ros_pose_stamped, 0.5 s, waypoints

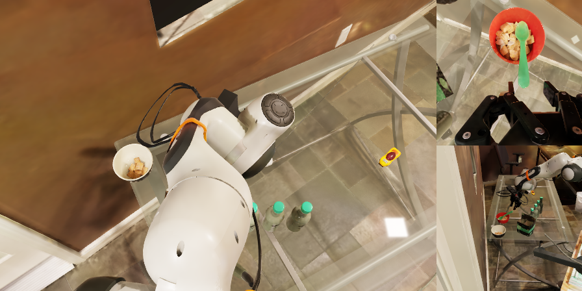R 695 -120 108, 24 26 -93, 86 -50 8, 52. Camera 266 -104 958, 45 1 -89, 2 -100 -1
pose: {position: {x: 0.6950, y: -0.1196, z: 0.1078}, orientation: {x: -0.848, y: -0.497, z: -0.174, w: 0.053}}
gripper: {position: 0.0515}

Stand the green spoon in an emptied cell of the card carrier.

pose: {position: {x: 0.7030, y: -0.1120, z: 0.0660}, orientation: {x: -0.856, y: -0.484, z: -0.173, w: 0.049}}
